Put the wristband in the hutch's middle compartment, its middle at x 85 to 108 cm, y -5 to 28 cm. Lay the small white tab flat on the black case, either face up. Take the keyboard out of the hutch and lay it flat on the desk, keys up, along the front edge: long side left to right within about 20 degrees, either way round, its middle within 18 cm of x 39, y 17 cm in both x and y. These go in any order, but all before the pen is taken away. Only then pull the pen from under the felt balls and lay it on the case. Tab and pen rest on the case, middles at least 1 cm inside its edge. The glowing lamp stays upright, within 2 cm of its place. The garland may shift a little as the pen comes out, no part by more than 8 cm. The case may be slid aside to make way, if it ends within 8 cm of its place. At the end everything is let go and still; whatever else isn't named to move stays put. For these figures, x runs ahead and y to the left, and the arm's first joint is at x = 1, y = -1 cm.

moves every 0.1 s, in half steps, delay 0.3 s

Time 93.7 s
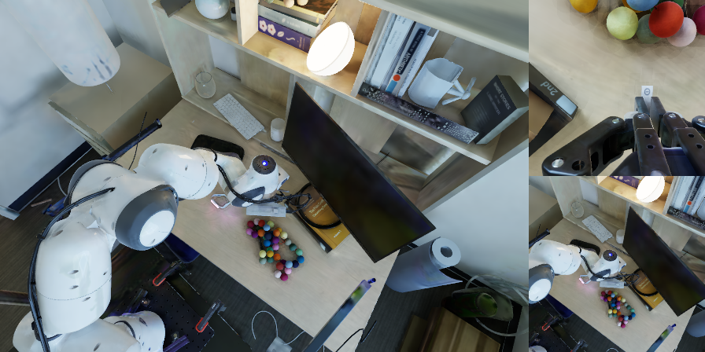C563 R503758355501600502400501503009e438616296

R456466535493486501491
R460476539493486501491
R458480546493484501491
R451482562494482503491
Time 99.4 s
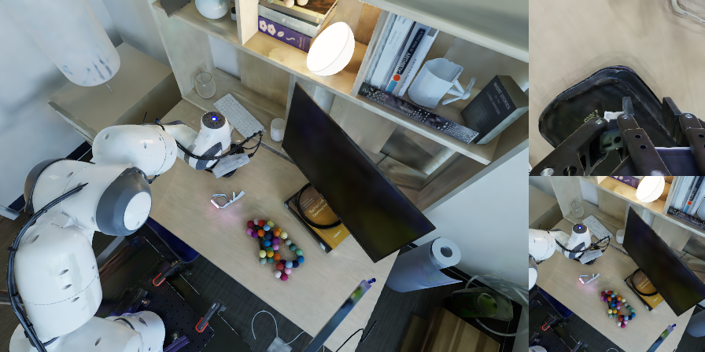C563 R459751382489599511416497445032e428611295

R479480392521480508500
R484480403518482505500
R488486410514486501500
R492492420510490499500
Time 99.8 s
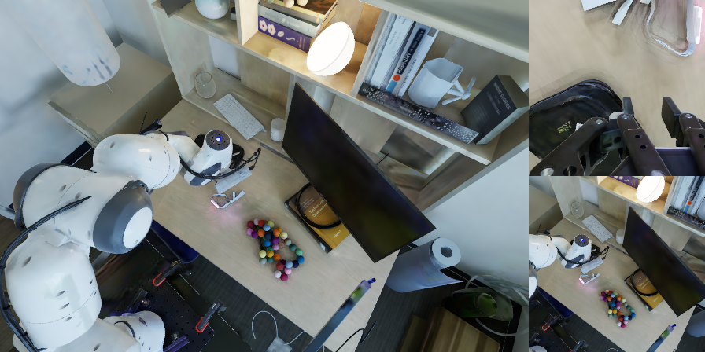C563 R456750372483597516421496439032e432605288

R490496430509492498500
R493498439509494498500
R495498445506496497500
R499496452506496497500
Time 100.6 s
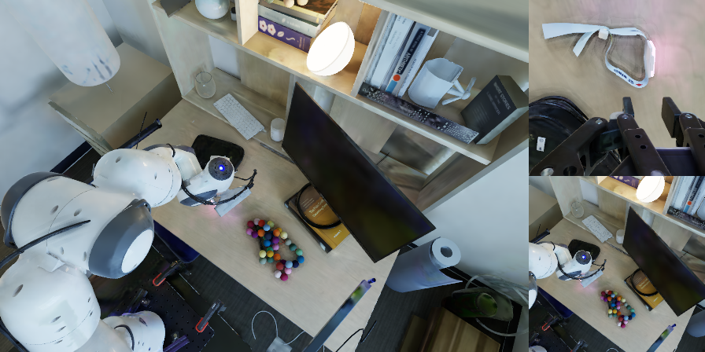C563 R454751358478595520426497433032e435601281

R501494463504498496500
R501492469504498496500
R505490473503498494500
R505490476503500494500
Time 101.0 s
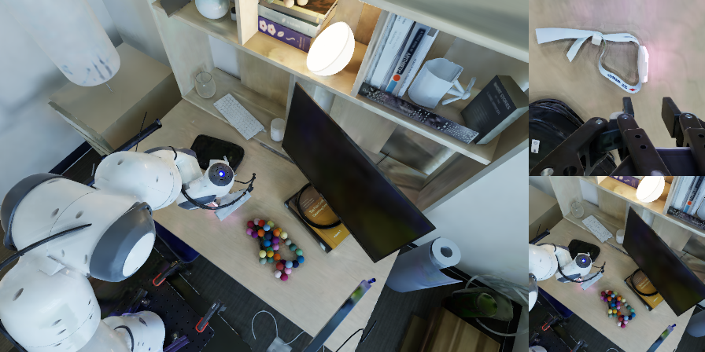C563 R453752356477595521426497433032e436600280

R504490478503500494500
R504490478503500494500
R502490479
R501492486
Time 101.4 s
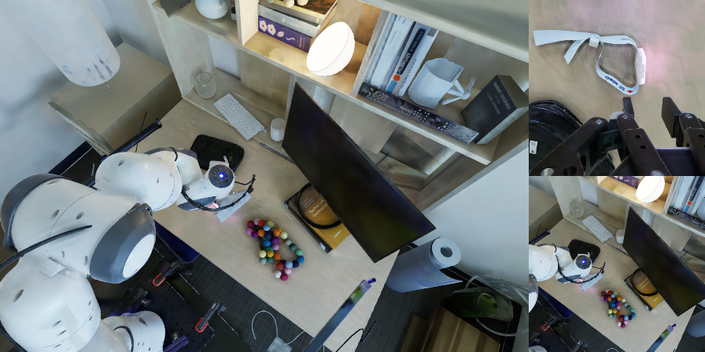C563 R454752355477595522426498432032e436600279

R500494492
hold
hold
R501504504
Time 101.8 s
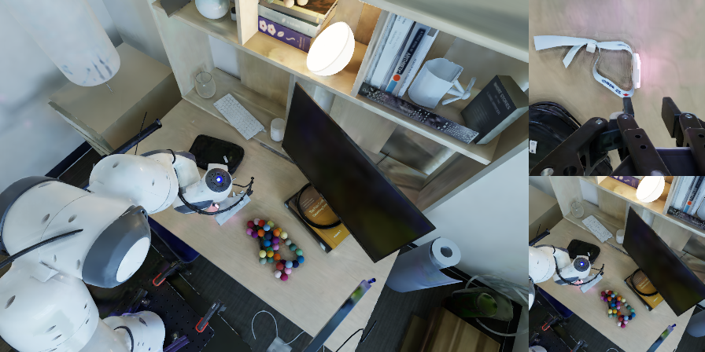C563 R454750352479595522426500432032e435598278

R501504504
R501504504
R501504504
R501504504
R501504504
R501504504
R501504504
R500522508
R498540513
R496562517
R496572520
R498572521
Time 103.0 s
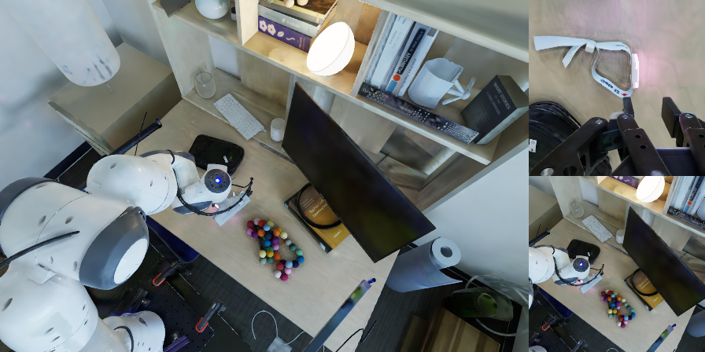C563 R454751352479595523426500432032e436599278

R499564520
R502554517
R502544514
R504534513
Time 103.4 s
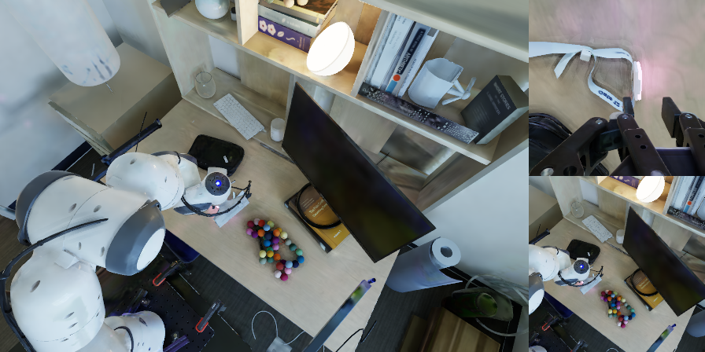C563 R452761354479595522426500432032e439604283

R502528511
R501520510
R501520507
R501520507
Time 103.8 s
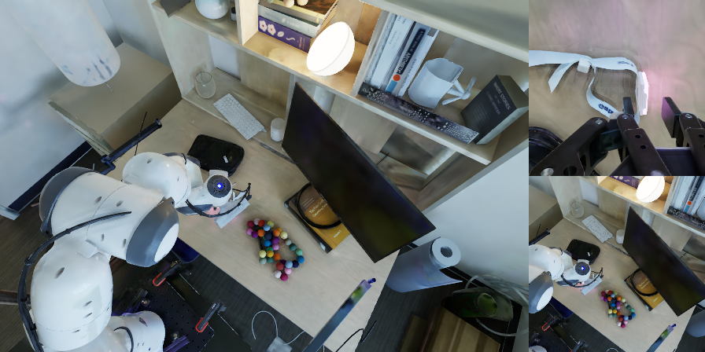C563 R452766355479595522426499432032e443609287

R503522506
R503520506
R503516506
R501510504
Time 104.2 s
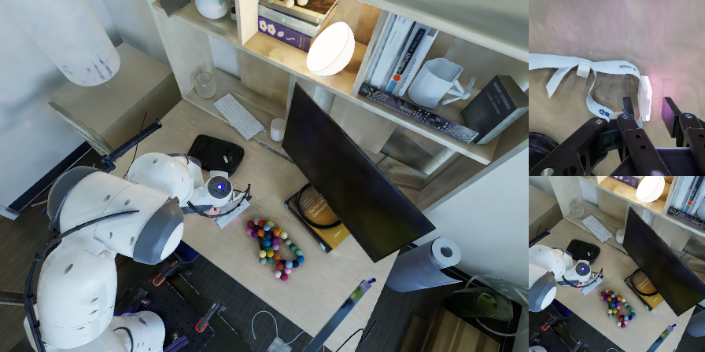C563 R452768355479595522426500432031e444611288

R501506504
R501504504
R501504504
R501504504
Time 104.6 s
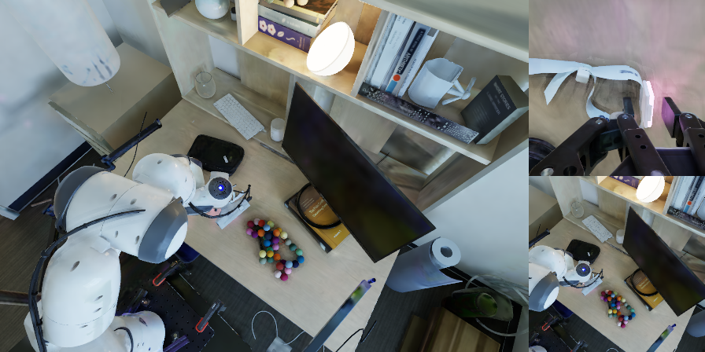C563 R452770355479595522426499433031e445612289

R501504501
hold
hold
hold
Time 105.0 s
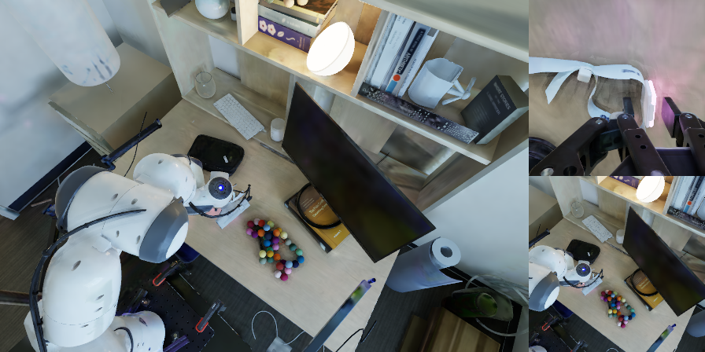C563 R452770356479595523426500432031e445612289

hold
hold
R500498500500502500468
R500498500500502500468
R500498500500502500471
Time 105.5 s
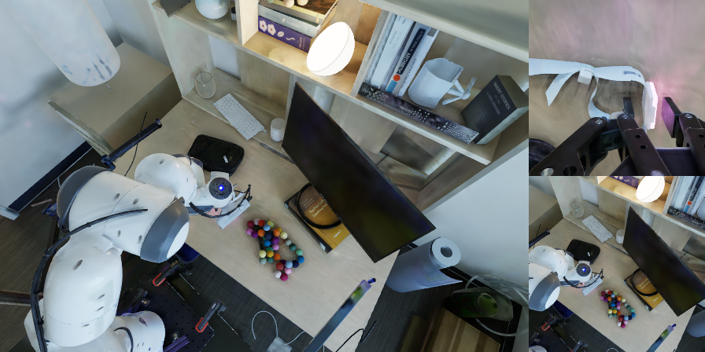C563 R453770356479595523426500432030e445613289

R499498499500500500481
R499500499500500500488
R499500499500500500488
R499500499500500500488
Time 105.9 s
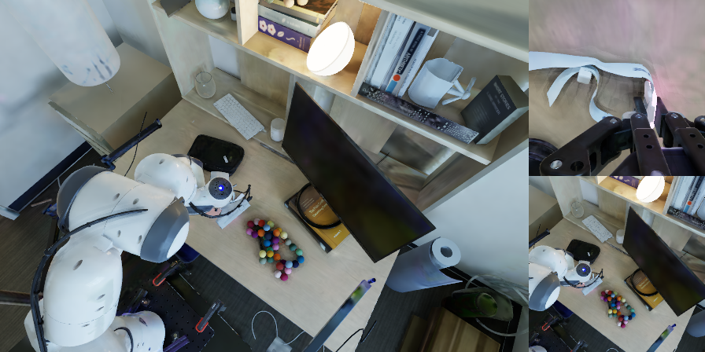C563 R453770356479595523426500433012e445613289

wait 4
R500470500
R501442504
R504394510
R502354511499502501490
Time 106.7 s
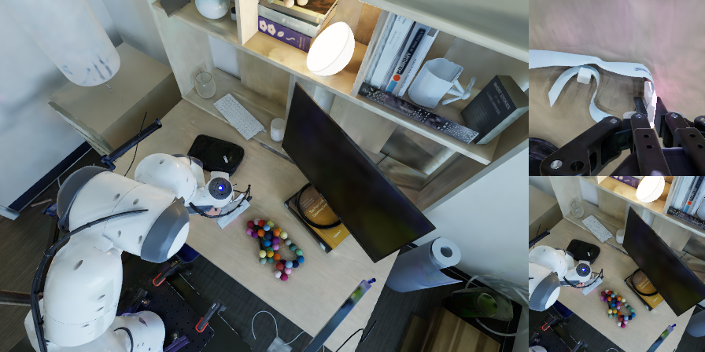C563 R453770356479595523426500433012e444612288

R505328517500510503490
R505318520503516503490
R510322526505524506490
R514332530508528506490
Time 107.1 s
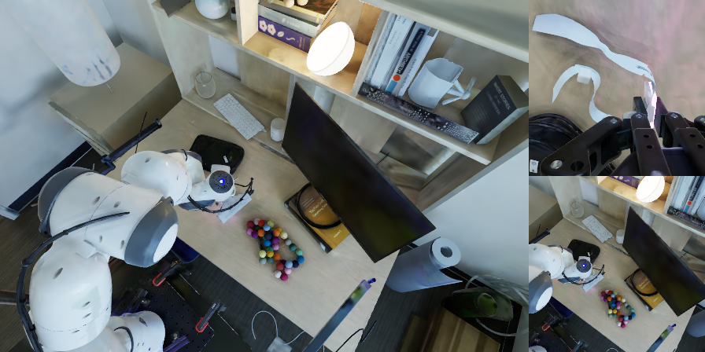C563 R456753362480594527425503434012e438603282

R518342535510532507490
R521348538510534507490
R521350543510534507490
R521350552511534509490
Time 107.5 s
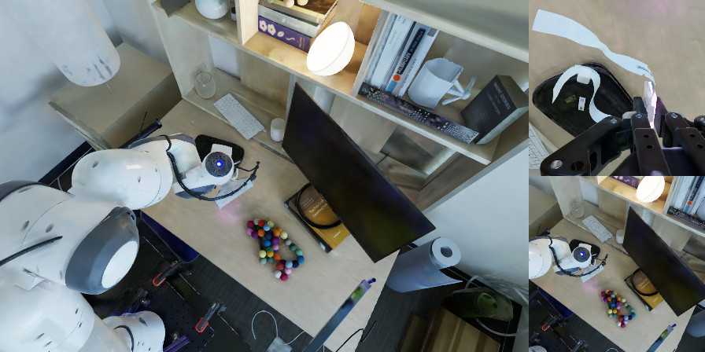C563 R460729370484592537416507446011e430594272

R522348556511534509490
R523348558512534510490
R524350559512534510490
R524352559512534510490
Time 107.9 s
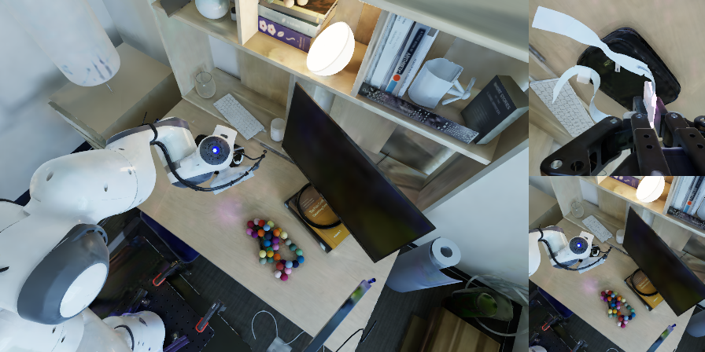C563 R465710378489588546409509460011e425589265

R524352559511534509490
R526354560509534510490
R526354560511534512490
R527356562512534510490
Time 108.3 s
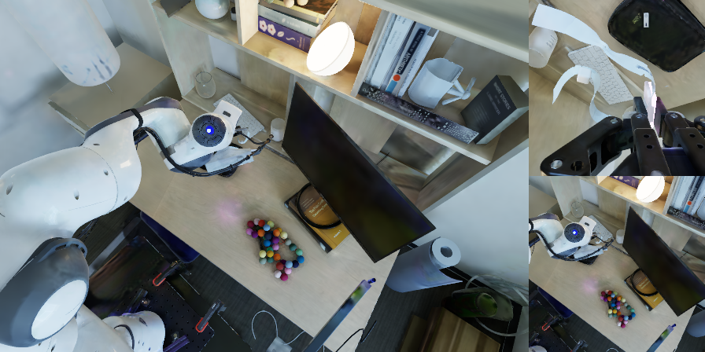C563 R470688388496583555403510478011e422587260

R530358562511532509490
R533360562511532509490
R536360565509530510490
R538362568508530509490
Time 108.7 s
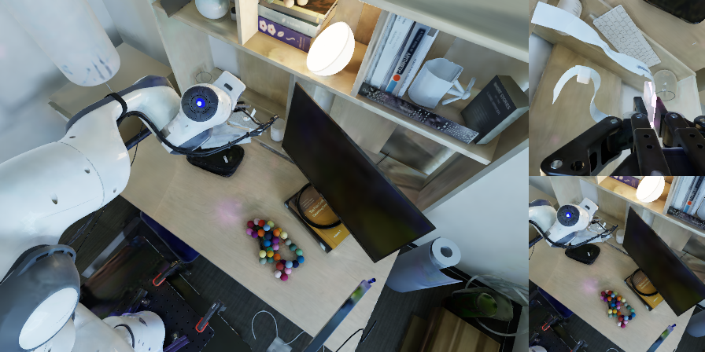C563 R476666399504578563400508495011e421587259

R545366573508530509490
R548370578508530509490
R552376583507528507490
R555378586507528507490
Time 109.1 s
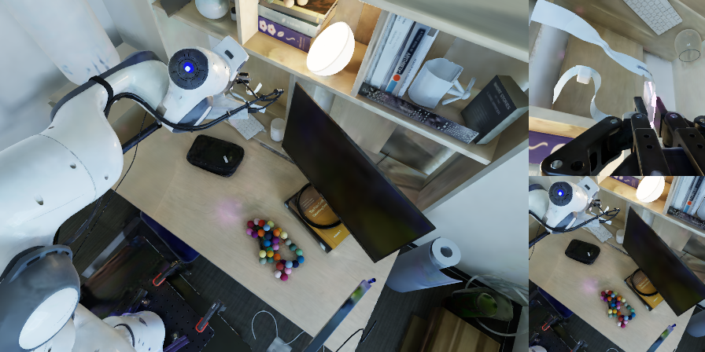C563 R481644408511573568401506510011e422587260

R554404589504524507490
R554428591503520506490
R556450593501516504490
R545470575499514501490
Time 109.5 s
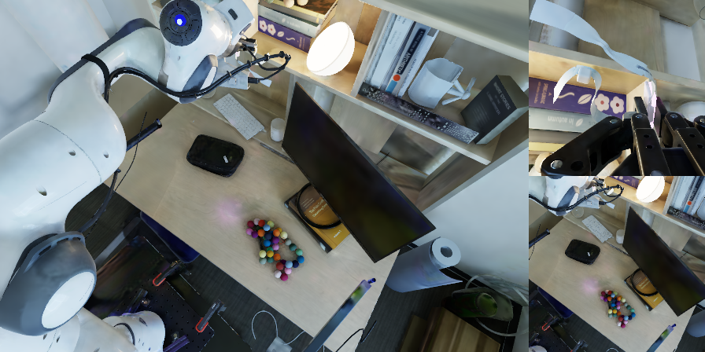C563 R489623419518568571403501523011e426591268

R545486578496510501490
R546494583496508501490
R549498591496508501490
R542498578496508498490
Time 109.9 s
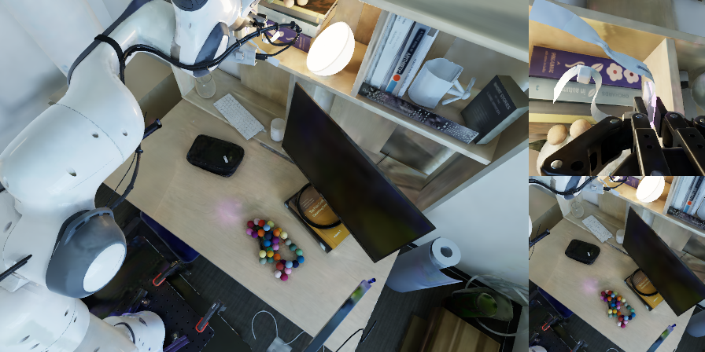C563 R495618429520567571404499527011e431598279

R538524571496506498490
R533546565497506497490
R525548551496506498490
R516562535496506498490
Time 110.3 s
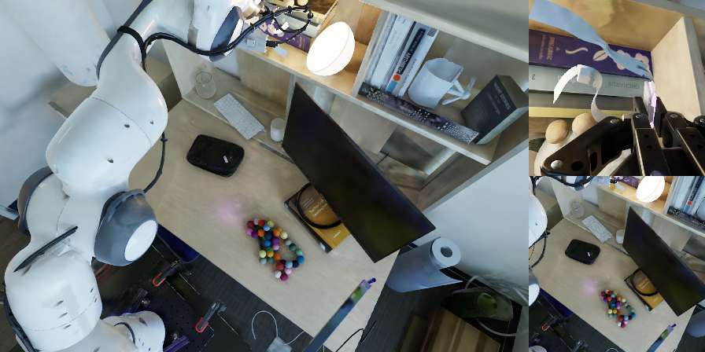C563 R501620440519567571404498527011e436609289

R508568517496506498490
R501564507497506497490
R497560503497506497490
R494556500
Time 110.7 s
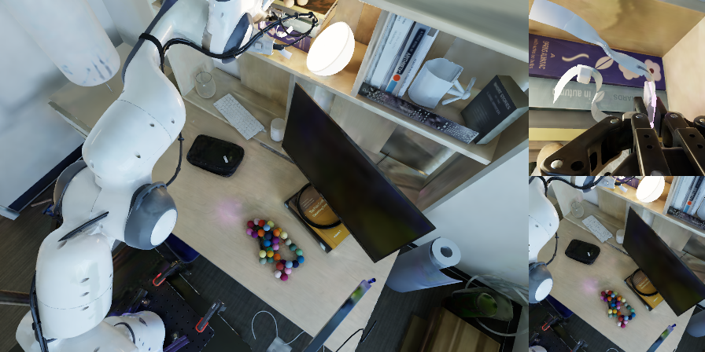C563 R504629445519568571404498528011e439615295

R490548498
R490540498
R489526497
R490520498
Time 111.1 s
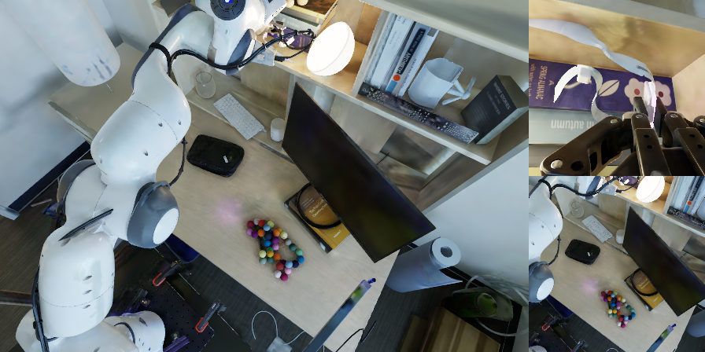C563 R506638446521568571404499529011e439616296

R489516500
R490518501
R491520502
R493522504
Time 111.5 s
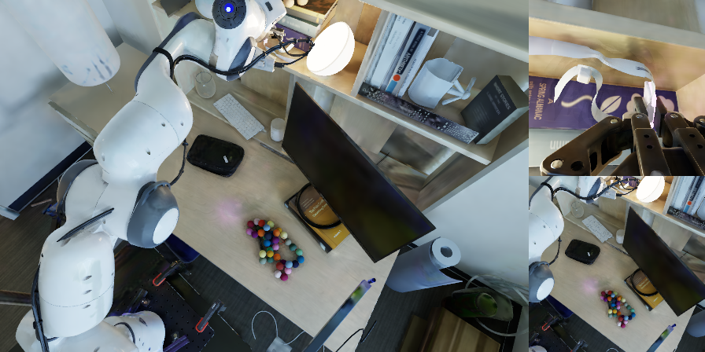C563 R506642446521568570405499530011e439616296

R493520504
R490514504
R489514502
R489514502
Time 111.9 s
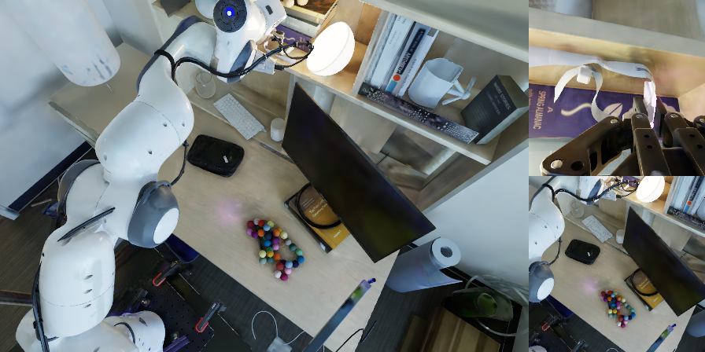C563 R506644446522567571405499530011e439617296

R489514502
R489514502
R490514501
R492514500
R493512498
R496510498
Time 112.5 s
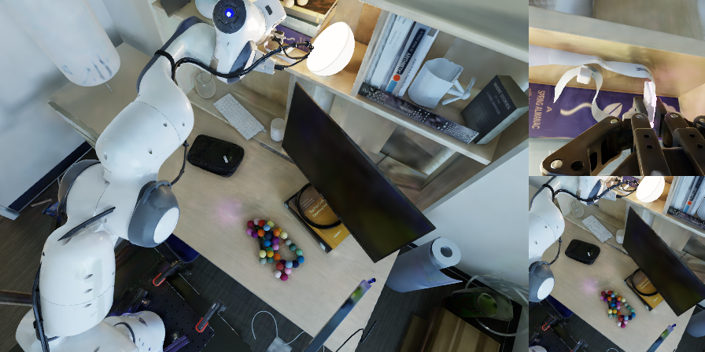C563 R506644447522567570405500530011e439617296

R497510497
R499508496
R499508496
R499508496
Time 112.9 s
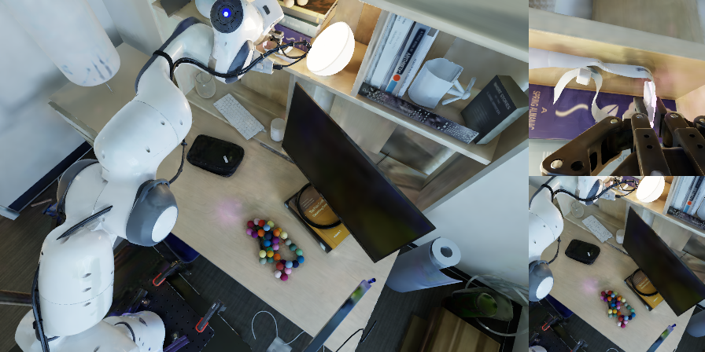C563 R505644447522568570405501530011e438617296

R499508496
R500506494
R502506496
R502506496
R502506496
R502506496
R502506496
R502506496
R502504496499502501521
R502502496499502501521
R499492493499500501520
R500466492500500500511
R491426476
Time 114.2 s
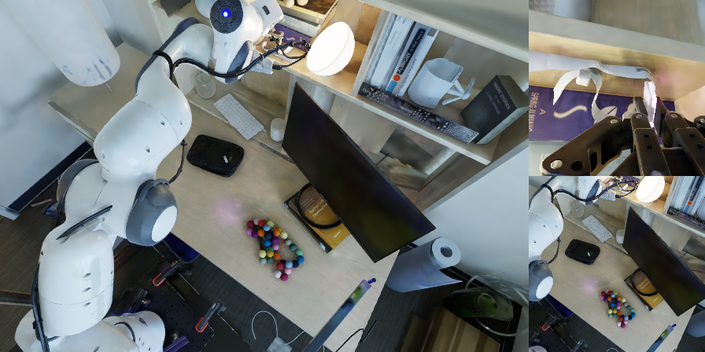C563 R505647447522569569405500530020e438617296

R482400457
R469408431
R458428411
R450454396
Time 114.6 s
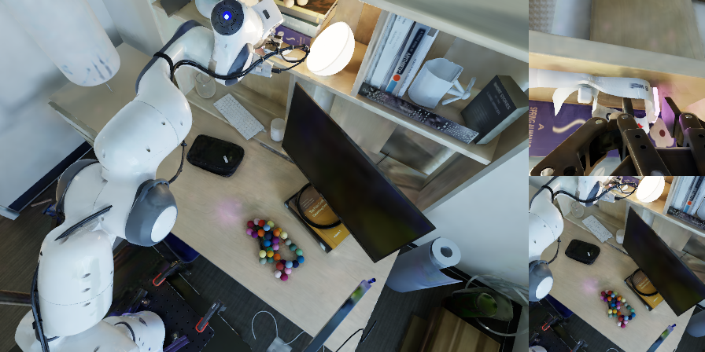C563 R504646446522569569405500530032e437614294

R461466416
R458482416504500499500
R457490415507500502500
R453496410508500503500
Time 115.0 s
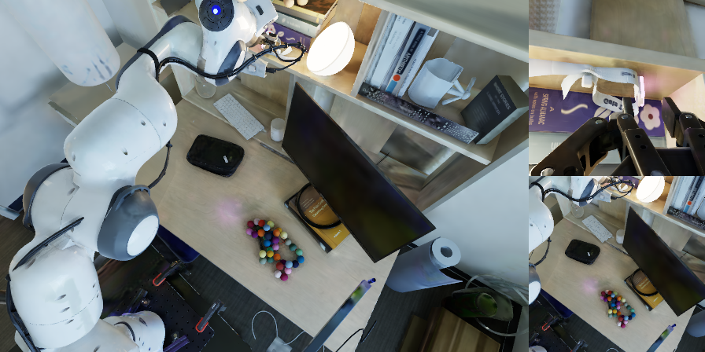C563 R499641435521570568405499531032e433604286

R460486428507500502500
R459496435508500506500
R457506442511502512500
R457520442512502516500
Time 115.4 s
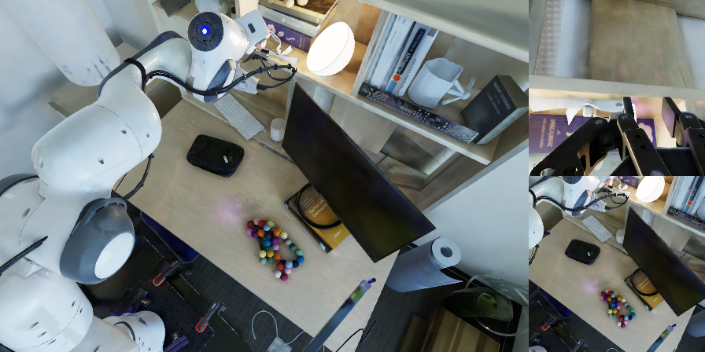C563 R494646425520571567406496533032e429596277

R468506456511500512500
R475510464512502513500
R477516469513504518500
R479524471513506520500
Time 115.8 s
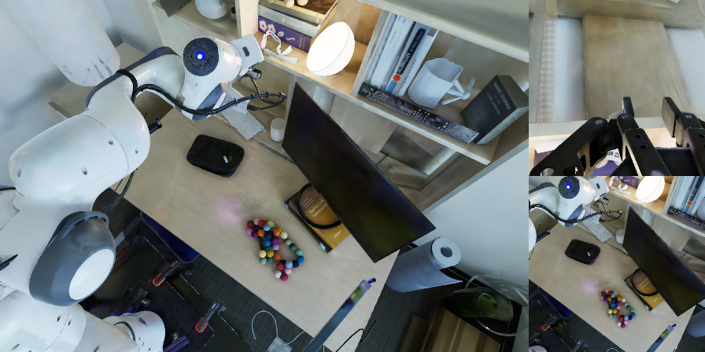C563 R488654416515572568408485536032e426592271

R479534471513506523500
R478536474513508523500
R481532477515508522500
R480532478515508522500
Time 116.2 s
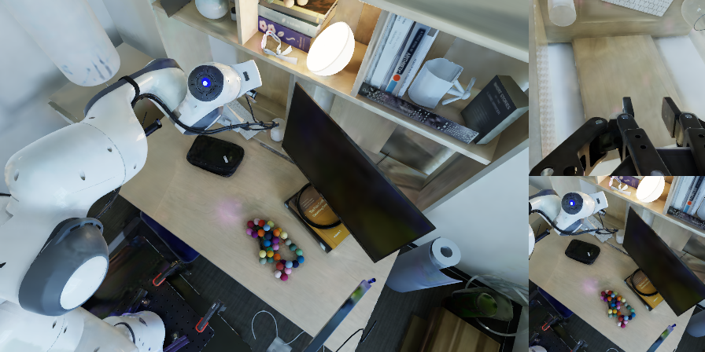C563 R484665411508572569413471540032e426591269

R481532479516508523500
R484530482515508522500
R486532485516508523500
R488536490515508525500
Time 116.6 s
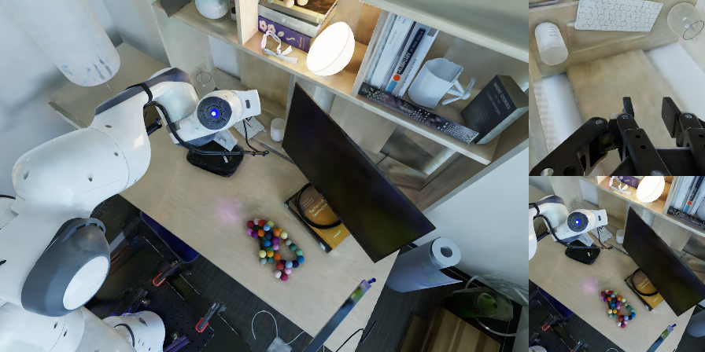C563 R479680404499570571423454544032e426591268

R490538495515506525500
R494542500516504526500
R500546506517506528500
R504542510517506525500
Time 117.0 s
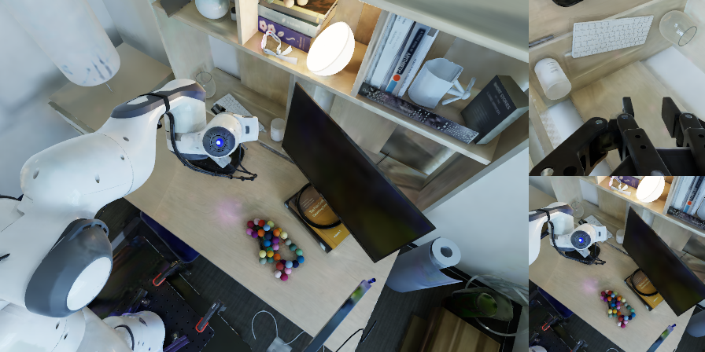C563 R475691398493568573435441548032e428591269

R509546516516506526500
R513548520517506528500
R516544523519506526500
R527548527519506526500
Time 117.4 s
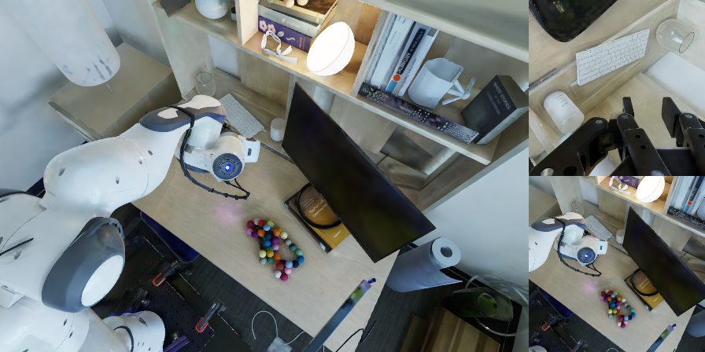C563 R473703395487564575447431550032e431594271

R534550531519508526500
R541548536519508526500
R549550542520510525500
R555552548520510525500
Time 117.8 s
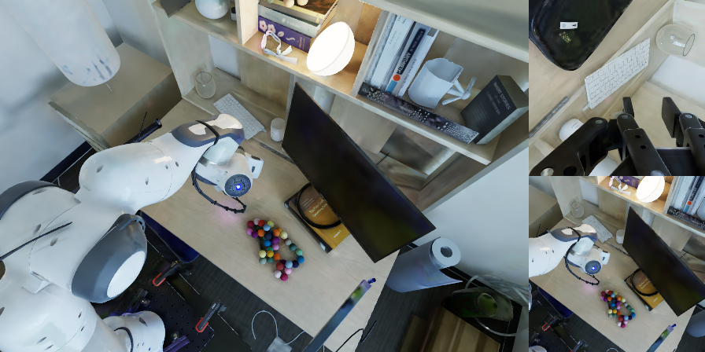C563 R473716392480560578462422550032e438598275

R559556549520510525500
R559560552519510518500
R559562555518508513500
R556560557517508509500
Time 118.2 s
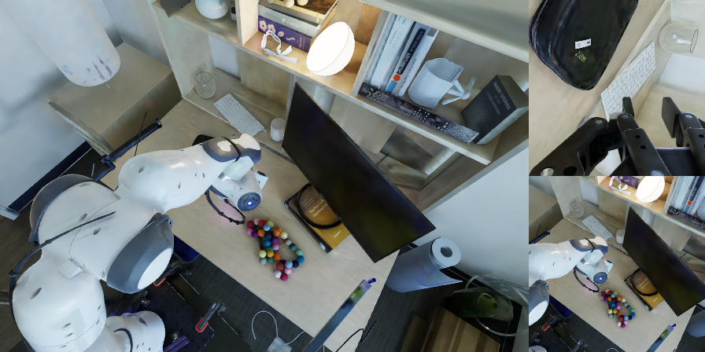C563 R475729391475554581478416549032e446605280

R550538557517506504500
R549528559516504499500
R546518556516502496500
R547512554516502494500
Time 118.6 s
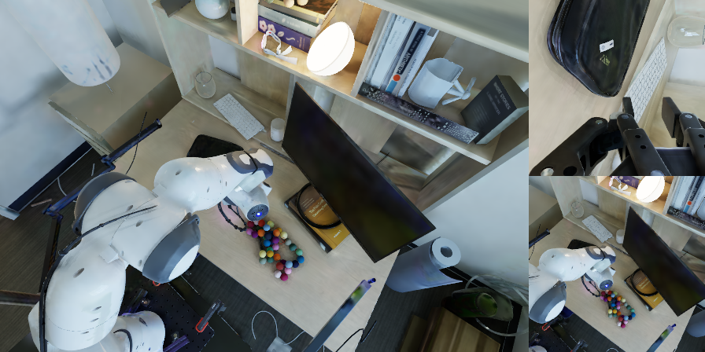C563 R477743392473550582489414549032e453614285

R545508551516502494500
R545502549514502492500
R542498546514502492500
R541492547514502492500
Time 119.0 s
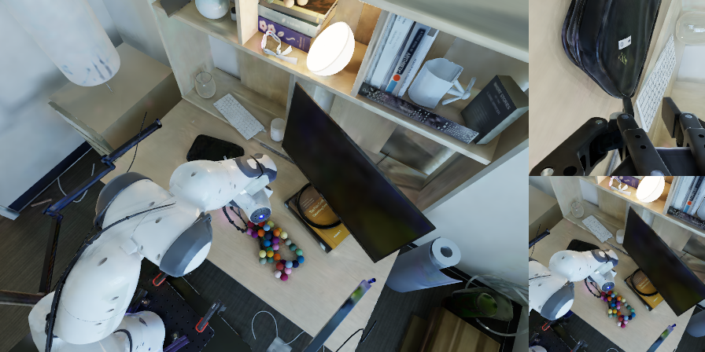C563 R478750394472549583490413549032e456621288

R539490545514502492500
R539490545514502492500
R538490544514502492500
R538486544514500492500
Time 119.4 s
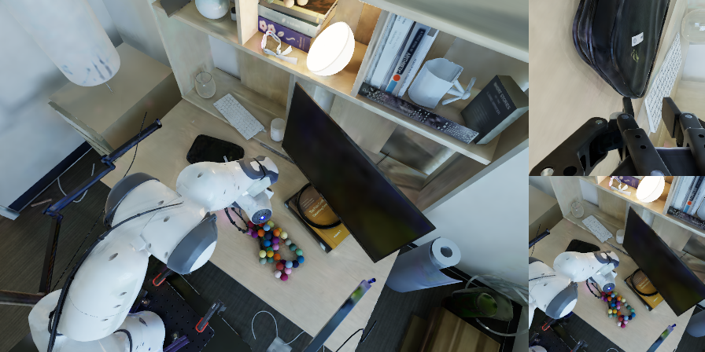C563 R479753394472549583491413548032e458624289

R538480541514500492500
R538476541514500492500
R537472540513500491500
R534472540513500491500
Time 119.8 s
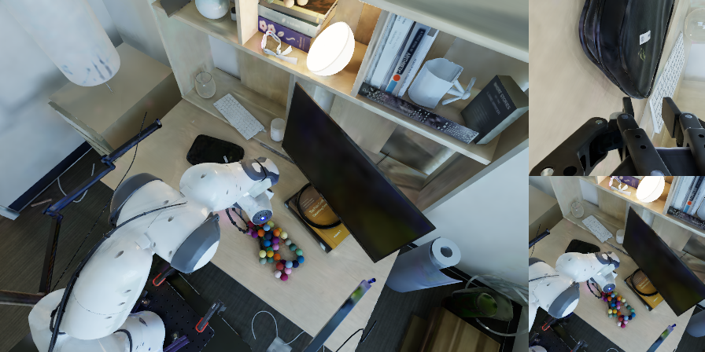C563 R480756395472549583491413548032e458626290

R532472538513500491500
R530476532510502493500
R522486524507502496500
R511494512
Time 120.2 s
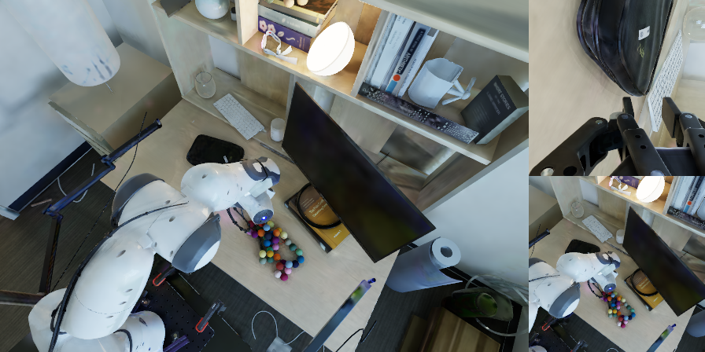C563 R481754397473547584489412546032e459627290

R504500504
hold
hold
hold
